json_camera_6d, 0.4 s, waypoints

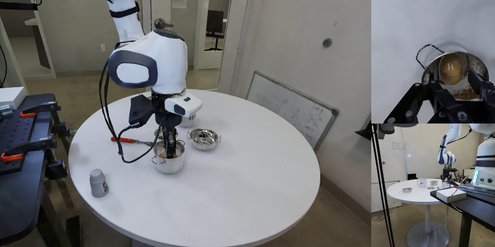R -51 90 629, -5 85 53, -18 -53 83, 53. Camera 458, 6 -85 -52
{"arm": {"position": [-0.051, 0.090, 0.629], "rotation": [-0.983, 0.054, -0.175, -0.177, -0.527, 0.831], "gripper": 0.053}}

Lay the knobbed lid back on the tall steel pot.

{"arm": {"position": [-0.059, 0.033, 0.623], "rotation": [-0.994, 0.002, -0.107, -0.092, -0.525, 0.846], "gripper": 0.036}}
